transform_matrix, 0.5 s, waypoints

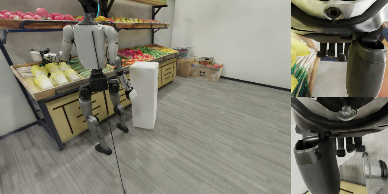R 134 -199 150, 87 36 -35, 0 -69 -72, 96, tips -28 55 190, -27 168 196, -32 92 126, -46 99 117, -68 102 119. L 162 578 525, 70 47 54, 57 -82 -2, 99, tips -66 -52 183, -69 -167 190, -57 -90 120, -69 -97 107, -91 -102 104. Camera -945 -453 694, 87 8 -48, 9 -100 0
right matrix: 0.501 -0.003 0.866 0.134 -0.626 -0.692 0.360 -0.199 0.598 -0.722 -0.348 0.150; gripper: 0.096; thumb: -0.028 0.055 0.190; index: -0.027 0.168 0.196; middle: -0.032 0.092 0.126; ring: -0.046 0.099 0.117; little: -0.068 0.102 0.119
left matrix: -0.436 0.570 0.696 0.162 -0.327 -0.821 0.468 0.578 0.838 -0.024 0.545 0.525; gripper: 0.099; thumb: -0.066 -0.052 0.183; index: -0.069 -0.167 0.190; middle: -0.057 -0.090 0.120; ring: -0.069 -0.097 0.107; little: -0.091 -0.102 0.104

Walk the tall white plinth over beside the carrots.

right matrix: 0.640 0.212 0.739 0.123 -0.335 -0.788 0.517 -0.270 0.692 -0.578 -0.433 0.179
left matrix: -0.408 0.051 0.911 0.274 -0.224 -0.974 -0.045 0.423 0.885 -0.222 0.409 0.502
